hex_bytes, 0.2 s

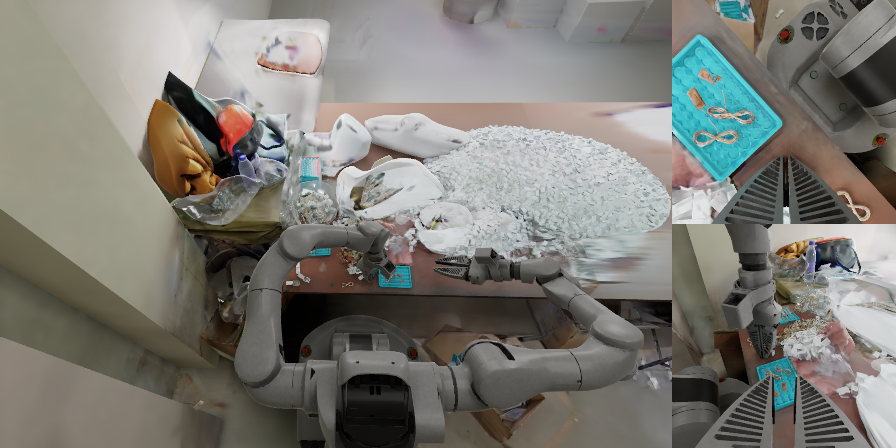R 335 1122 585, -80 49 34, 39 0 92, 24. L 101 1282 615, 0 100 0, -70 0 -71, 2. Camera 1296, -2 82 57, 100 3 0

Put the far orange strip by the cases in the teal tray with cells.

800800800800800800CA680B7F47F9807806804FFF
